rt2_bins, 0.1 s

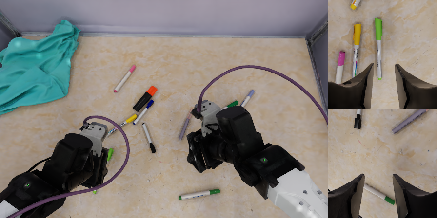R 279 -103 107, 32 52 -79, 53 -79 -30, 49. L 240 171 78, 44 -20 -88, -28 -96 7, 33. Camera 163 -17 747, 36 1 -93, 1 -100 -1

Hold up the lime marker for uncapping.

0 129 129 128 124 132 135 114 128 129 126 130 130 128 161
